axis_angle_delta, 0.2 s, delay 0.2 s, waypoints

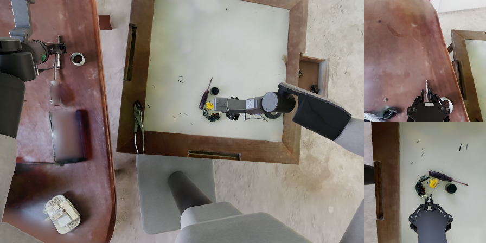R 368 -153 29, 3 26 -97, 99 -16 -1, 8. L 604 414 138, 45 -4 -89, -9 -100 0, 18. Camera 311 172 849, 3 -18 -98, -10 -98 17

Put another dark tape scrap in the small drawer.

right position: 0.1 0.1 2.7; rotation: -0.18 -0.84 -0.51 0.4; gripper: 0.2
left position: 0.1 -1.1 3.6; rotation: -0.11 -0.70 -0.71 0.5; gripper: 5.0
